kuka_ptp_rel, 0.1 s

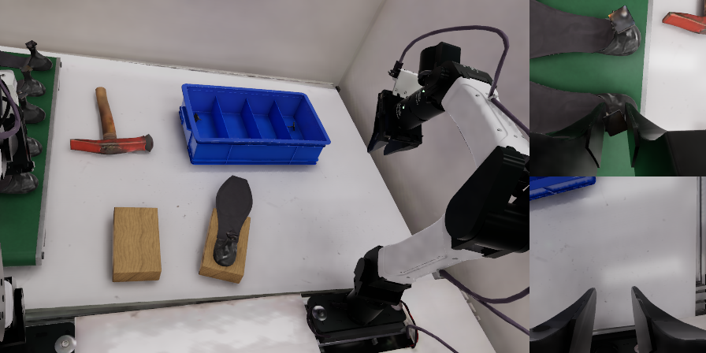R joints -18 72 70 -56 -4 -8, 270 -380 205, 48 -8 -88, -16 -99 0, 36. L joints 4 64 32 -10 6 -5, 297 303 101, 74 -6 -67, 6 -99 15, 19. Camera -267 192 715, 61 -39 -69, -25 -92 30

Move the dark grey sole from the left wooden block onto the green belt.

R: GRIP(36.3)
L: PTP_REL {A1 0.00, A2 -0.03, A3 0.08, A4 -0.06, A5 0.00, A6 0.00}
L: GRIP(0.0)
